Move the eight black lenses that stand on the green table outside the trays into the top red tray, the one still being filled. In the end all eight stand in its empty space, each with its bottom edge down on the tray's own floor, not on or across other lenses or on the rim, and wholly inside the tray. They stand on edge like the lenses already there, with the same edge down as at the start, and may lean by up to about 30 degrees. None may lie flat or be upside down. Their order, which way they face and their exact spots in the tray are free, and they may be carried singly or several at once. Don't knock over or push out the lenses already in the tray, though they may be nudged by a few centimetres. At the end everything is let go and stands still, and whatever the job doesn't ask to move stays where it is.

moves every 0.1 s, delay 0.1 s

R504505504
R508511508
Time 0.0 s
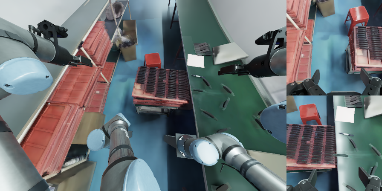C567 R600589314505588547600499492087 L415586331502588547600502492088

R520526519498498500500
R530539529496497500500
R542556541491493499500
R552568549487490499500
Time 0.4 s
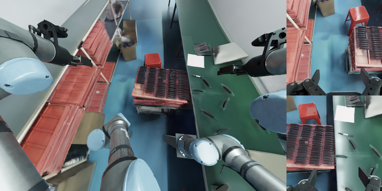C567 R605595319504589545600498494087 L415586331502588547600502492088

R558577555483486499500
R563582558479483498500
R565583559477481498500
R566585560475479498500
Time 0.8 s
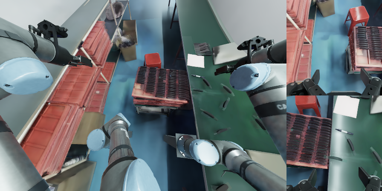C567 R619614332502595531600496506087 L415586331502588547600502492088

R566587560475480499500
R565589559476480499500
R560590554479483499500
R555590549483486499500
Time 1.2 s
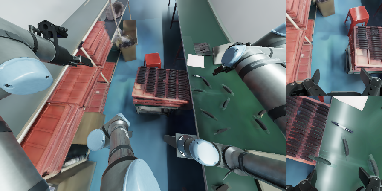C567 R634634347500599511597498524087 L415586331502588547600502492088

R544584539488490499500
R534577531492494500500
R523562521495496500500
R514548513498498500500
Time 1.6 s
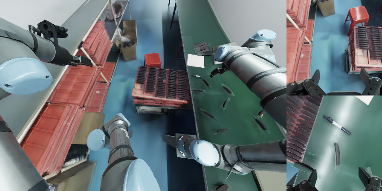C567 R644654356500600501595500531087 L415586331502588547600502492088

R508532508
R505519504
R503511501
R502506500
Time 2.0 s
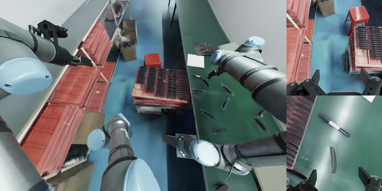C567 R646661358500600500595500532087 L415586331502588547600502492088

R501503500
R501502500
hold
hold
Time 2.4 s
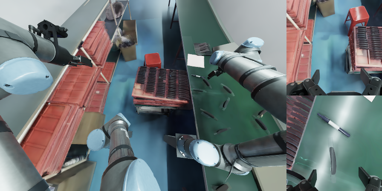C567 R646662358500600500595500532087 L415586331502588547600502492088

hold
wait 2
R497506498500500500460
R496512496500499500460
R494528494500498500460
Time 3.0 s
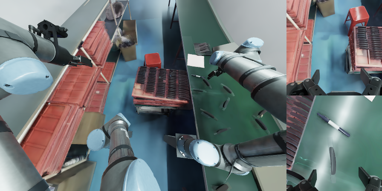C567 R646663358500600500595500532087 L415586331502588547600502492088

R492542494500497500490
R493545495500497500460
R495544497500498500475
R497532498500499500488
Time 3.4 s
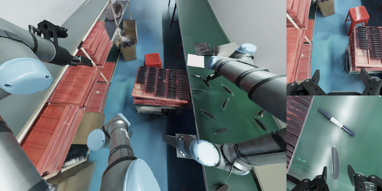C567 R645672356500600500594500534047 L415586331502588547600502492088

R498520499500499500489
R499511500
R499505500
R499503500500500500464
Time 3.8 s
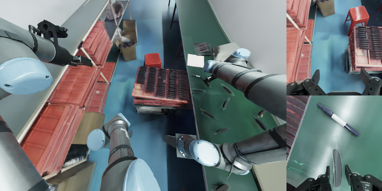C567 R645677356500600500594500535036 L415586331502588547600502492088

R499501500500500500464
R499501500500500500464
hold
R499500501500500500476
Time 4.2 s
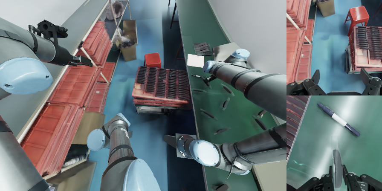C567 R645677356500600500594500535017 L415586331502588547600502492088

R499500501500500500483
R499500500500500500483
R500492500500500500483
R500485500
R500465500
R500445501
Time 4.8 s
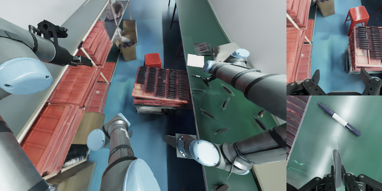C567 R644676356500600500594500535017 L415586331502588547600502492088

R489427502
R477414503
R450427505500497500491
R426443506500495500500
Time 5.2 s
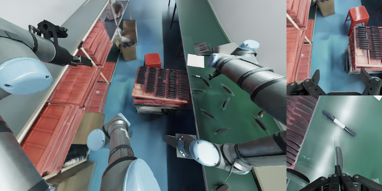C567 R641659357500600500594500535000 L415586331502588547600502492088

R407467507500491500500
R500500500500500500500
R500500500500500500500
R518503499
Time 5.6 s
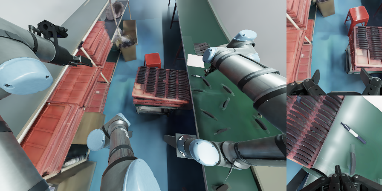C567 R628653358500600499592500538000 L415586331502588547600502492088

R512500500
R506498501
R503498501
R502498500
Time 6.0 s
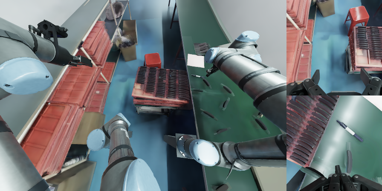C567 R631653358500600500593500537000 L415586331502588547600502492088

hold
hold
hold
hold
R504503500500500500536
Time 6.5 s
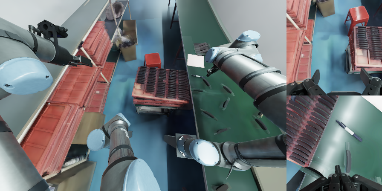C567 R631653358500600500593500537000 L415586331502588547600502492088

R509507499500500500536
R520516498500501500536
R530525497500502500536
R536530496500502500524
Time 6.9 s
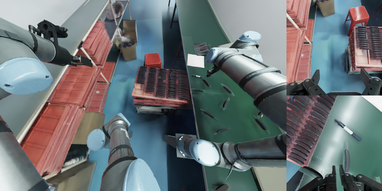C567 R634655358500600500593500537026 L415586331502588547600502492088

R539533495500502500510
R533529496
R527524497
R518517498
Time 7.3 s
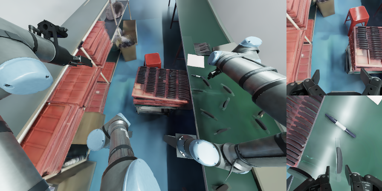C567 R643661357500600500593500536036 L415586331502588547600502492088

R511511498
R506507499
R503504499
R501503499
